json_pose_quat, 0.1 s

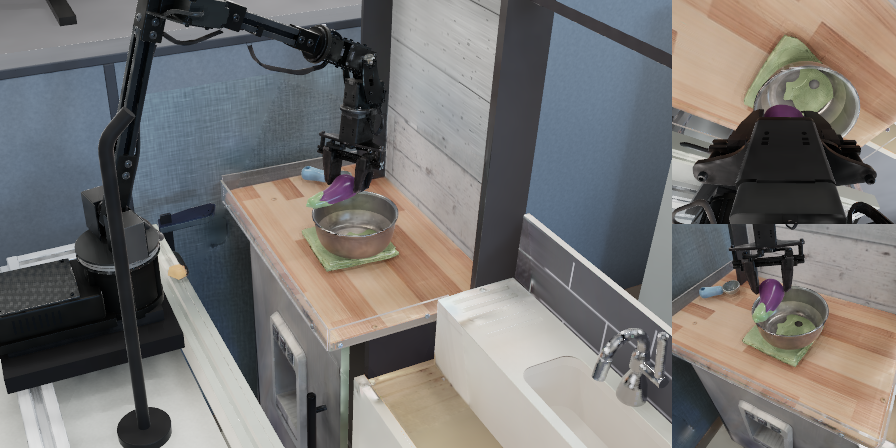R 318 57 94, -17 -15 -97, 54 -84 3, 35. Camera -107 -870 658, 34 78 -53, 92 -40 1
{"arm": {"position": [0.318, 0.057, 0.094], "rotation": [0.047, 0.954, 0.280, -0.102], "gripper": 0.035}}

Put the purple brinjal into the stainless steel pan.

{"arm": {"position": [0.329, 0.031, 0.084], "rotation": [0.027, 0.977, 0.192, -0.086], "gripper": 0.000}}
